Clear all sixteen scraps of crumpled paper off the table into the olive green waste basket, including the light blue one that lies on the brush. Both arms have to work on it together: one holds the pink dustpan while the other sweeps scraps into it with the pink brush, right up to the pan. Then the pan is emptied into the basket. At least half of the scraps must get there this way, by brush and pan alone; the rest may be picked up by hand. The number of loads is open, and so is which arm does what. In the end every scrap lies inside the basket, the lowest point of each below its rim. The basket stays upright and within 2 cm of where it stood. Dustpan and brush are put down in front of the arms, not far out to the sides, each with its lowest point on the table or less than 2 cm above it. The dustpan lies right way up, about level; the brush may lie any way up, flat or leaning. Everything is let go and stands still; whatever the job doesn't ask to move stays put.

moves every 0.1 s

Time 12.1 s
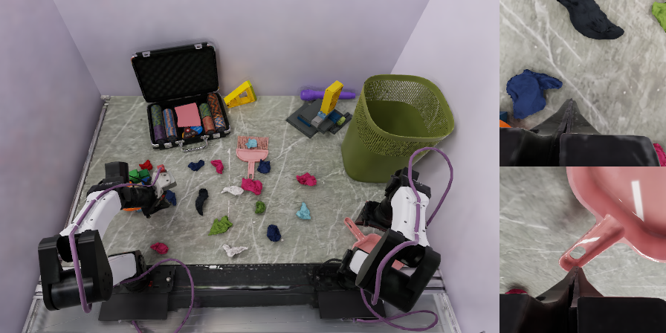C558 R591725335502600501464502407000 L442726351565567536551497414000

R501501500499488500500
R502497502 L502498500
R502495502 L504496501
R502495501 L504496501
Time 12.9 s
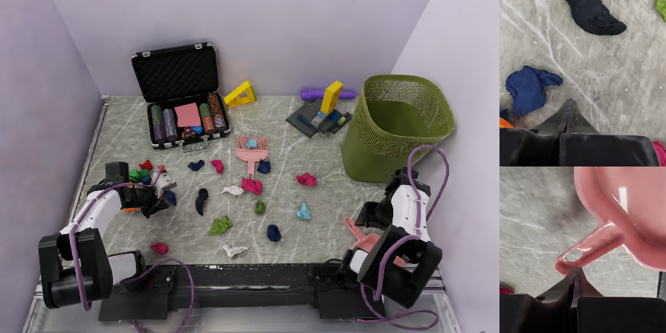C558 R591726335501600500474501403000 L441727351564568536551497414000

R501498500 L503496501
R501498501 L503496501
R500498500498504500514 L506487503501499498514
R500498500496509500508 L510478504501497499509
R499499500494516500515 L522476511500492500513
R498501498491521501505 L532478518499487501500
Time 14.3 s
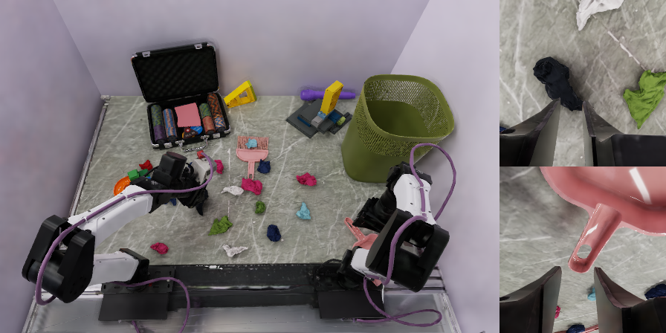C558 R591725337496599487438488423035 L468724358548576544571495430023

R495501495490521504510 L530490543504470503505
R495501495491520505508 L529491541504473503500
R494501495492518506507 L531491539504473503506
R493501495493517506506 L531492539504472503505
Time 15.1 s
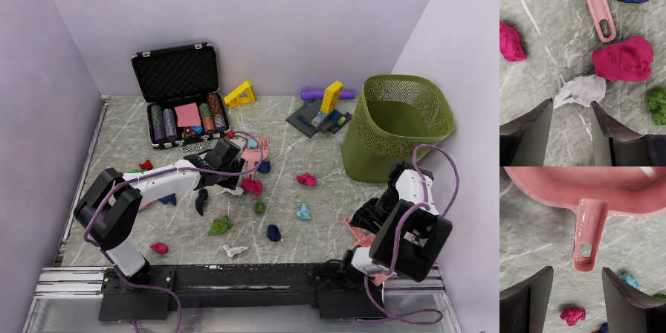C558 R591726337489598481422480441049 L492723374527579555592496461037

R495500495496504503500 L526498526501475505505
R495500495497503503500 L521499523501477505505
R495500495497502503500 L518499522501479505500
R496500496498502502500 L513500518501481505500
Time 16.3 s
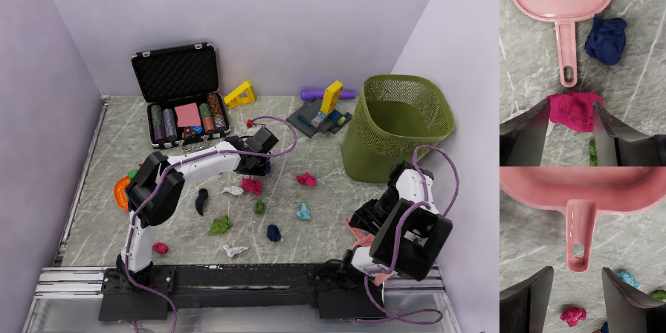C558 R590725336486597479420476444049 L507723383509583554599497489042

L501499510504493505500
L498499507505494505500
L496499507505495505500
L496498507505495505500
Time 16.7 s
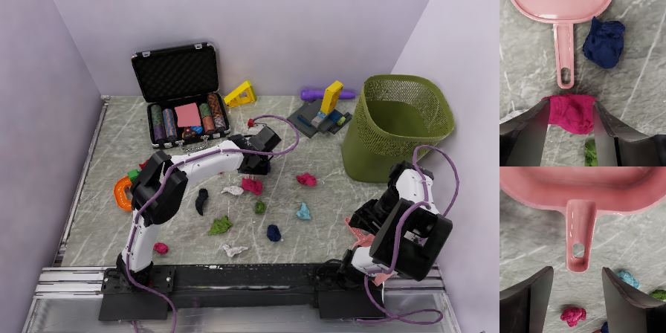C558 R590725336486597479420476444049 L508723383507584554600497492042

L497498508505496505500
L497498508505496505500
L497498507505497504500
L496499505504497504500
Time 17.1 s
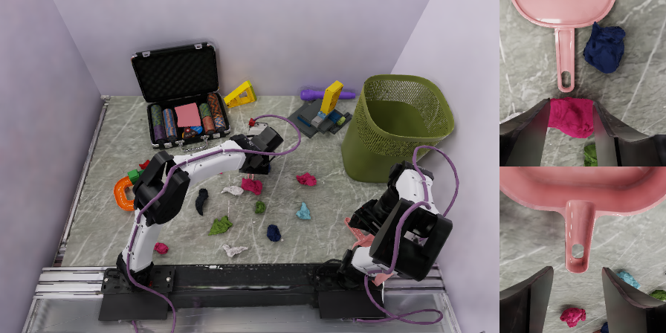C558 R590726336485597479420476444049 L508723384504583556600500494042

L496498504503498503500
L497499503
L499499502
hold
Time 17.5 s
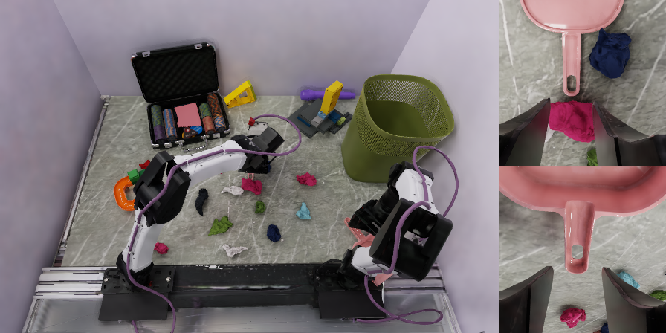C558 R589726336485597479420476445049 L507723385501581558600502496042

hold
hold
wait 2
R499508498500499502500 L501509502499501499500
R498515496 L501518505499502498500
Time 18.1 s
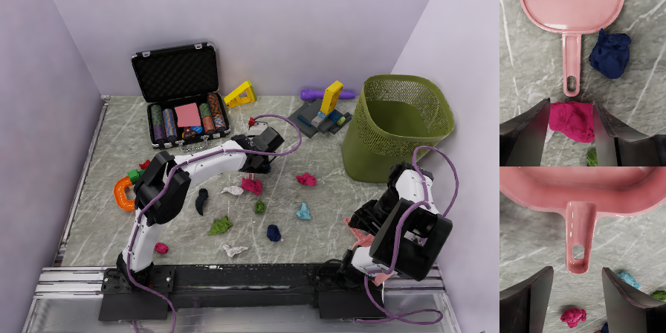C558 R590727335485597479420475445049 L508723385501581558600502496042

R496523494501499503500 L502528508499503497500
R496526496502499503500 L502535510499503496500
R497522499503499502500 L500538505498504498500
R499518502503499501500 L497537503497503499500
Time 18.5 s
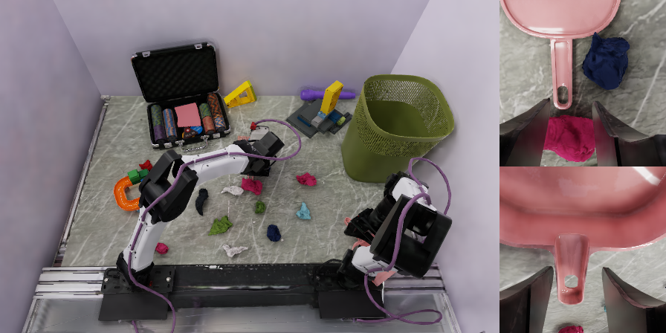C558 R588734332482596477421472445049 L509731387503581558600501494042

R500512505503499500500 L496529501498503499500
R501508505503499500500 L496521498498502498500
R501504504 L494515488498502499500
R500502503 L493510479498502499500
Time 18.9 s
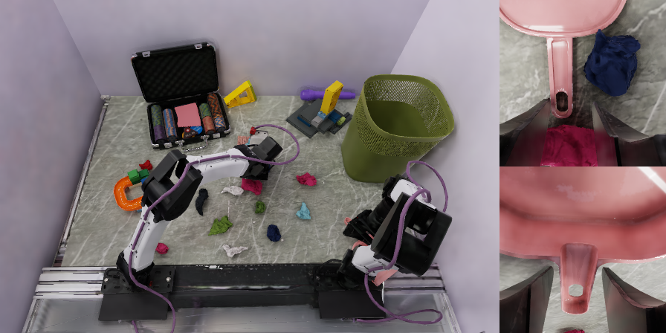C558 R588737333482596479421473445049 L508737386502582558600502494042

R500500502501499500460 L493507470497502499500
R499500501501499501460 L494498467
R500500500500500500500 L500500500500500500500
R500500500500500500515 L500500500
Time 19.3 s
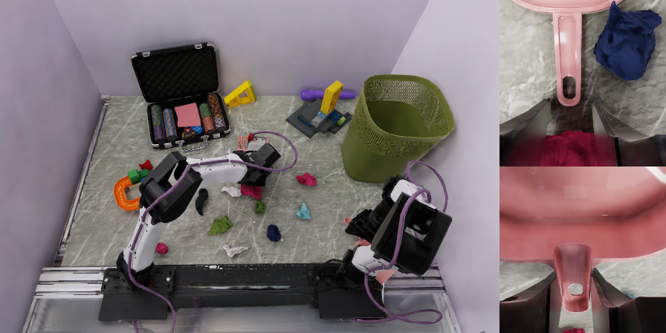C558 R588737333482596480421474444026 L507738383502582557600503493042

R500500499500500500515 L503499509
R500500499500500500513 L500500505
L495501501
L495500502
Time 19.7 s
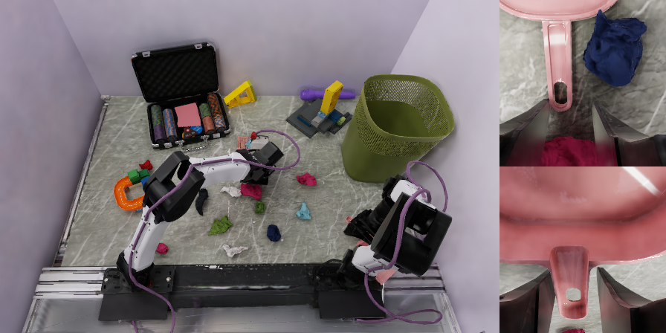C558 R588737333482596480421474444039 L509738384502582557600503493042

L496500502
L496500502
L497500502
L498500501
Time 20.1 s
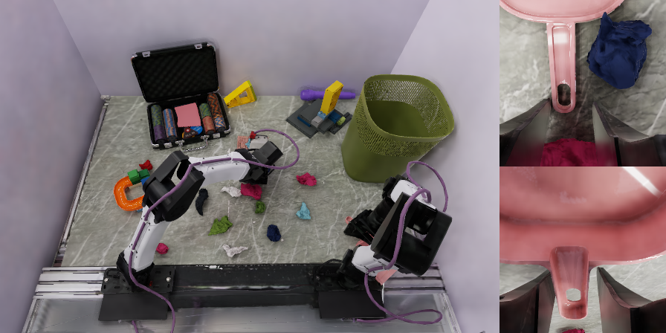C558 R588737333482596480421474444039 L508738384501582557600503494042

hold
hold
hold
R500500501500500500461 L499499503505500499500
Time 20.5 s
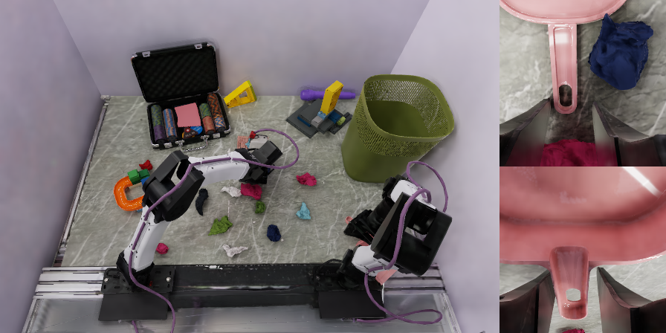C558 R588737333482596480421474444033 L508738384501582557600503493042

R500500501500500500461 L497497507510500499500
R500500500500500500474 L496497511517500498500
R500500500500500500476 L494496513520500498500
R500500500500500500476 L495496511518500499500
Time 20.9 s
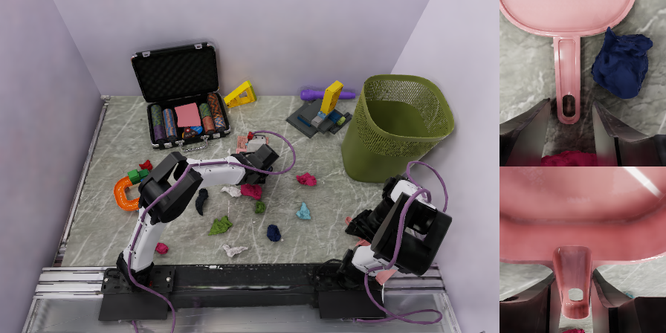C558 R588737333482596480421474444025 L507738387503576565600501493042

R500500500500500500476 L496497512517499500500
R500500500 L497498511516499500500
L497499510517500500500
L498499505513500501500
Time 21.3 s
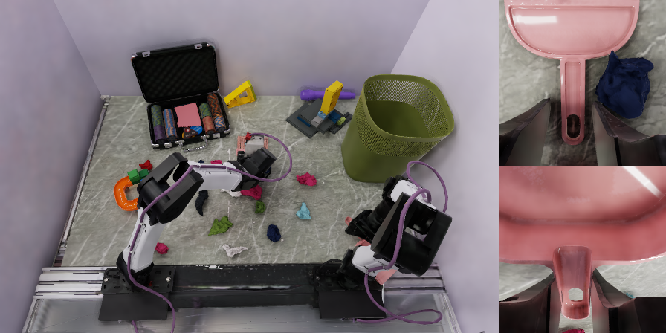C558 R588737333482596480421474444025 L506738392504564577600500495042

L498501502510501501500
L499502500508501501500
L499504499507500501500
L500505497505500501500
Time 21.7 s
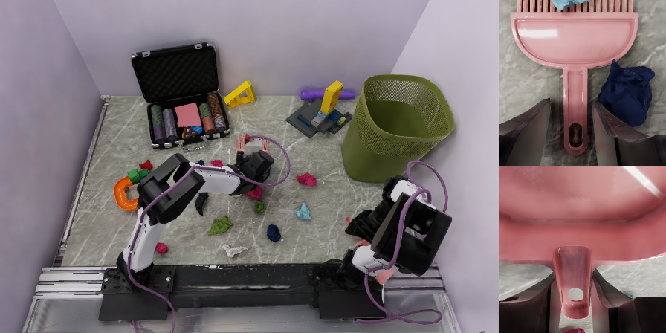C558 R588737333482596480421474444025 L506738393504559581600500494042

L500505496503500501460
L501505495502500501460
L501506495502500501470
L501506495501500501479
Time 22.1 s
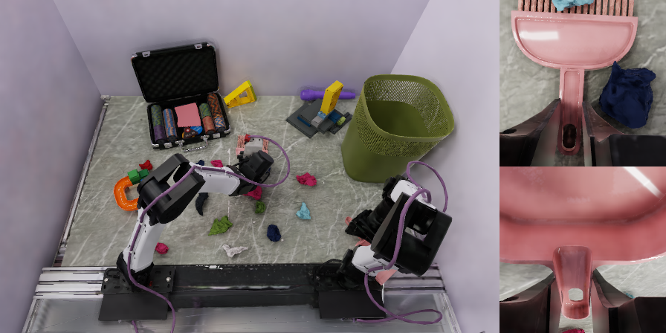C558 R588737333482596480421474444025 L506738393504558582600501494022

L501506495501500501479
L501505495501500501479
L501505495
L501505496
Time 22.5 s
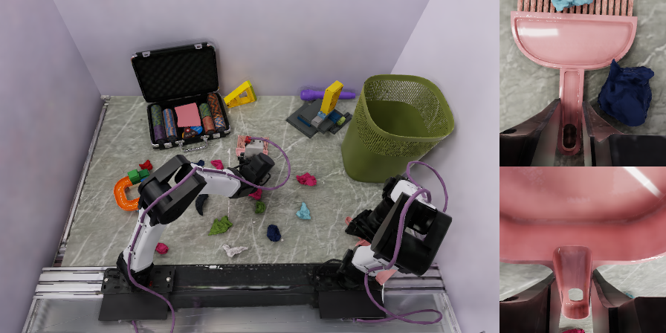C558 R588737333482596480421474444025 L506738393503556583600501495022

L500505497
L499505497
L499505498
L499505498
L499505497
L499505498
L499505498
L499505498
L499505498
L499505498
L499504498
R502495504502495498490 L499495498
R504490507505489496490 L499486498497501500490
R505484509508482494490 L499471498496501501490
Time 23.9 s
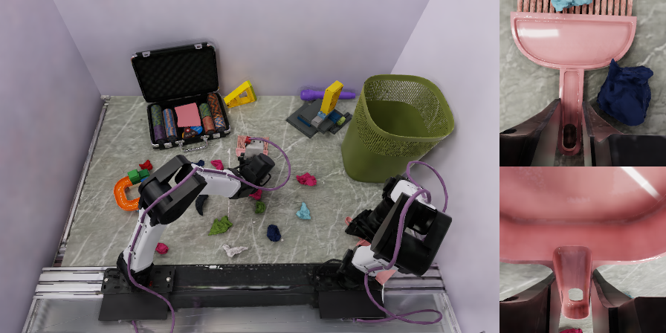C558 R588737333482596480422474443025 L506738393503555583600501495021

R505478512511477492490 L499456498496501501490
R505481510509481493490 L500456499497501500490
R502481504507480493490 L497447499499502498490
R499482498506478494490 L496438502501503496490
